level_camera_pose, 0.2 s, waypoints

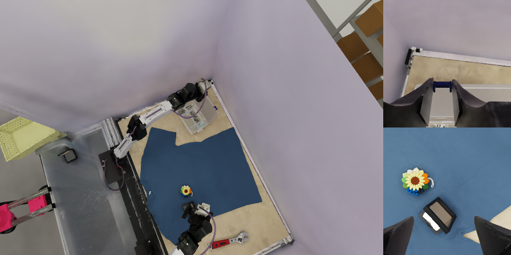R 26 1173 -190, 14 77 62, 94 9 -32, 89. L 85 1146 498, 77 42 48, 53 0 -85, 26. Camera 1313, 0 97 23, 100 0 0
R506793203514577562594509468089 L521786375577542548553500415026

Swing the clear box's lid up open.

L528794377579538549552501415021
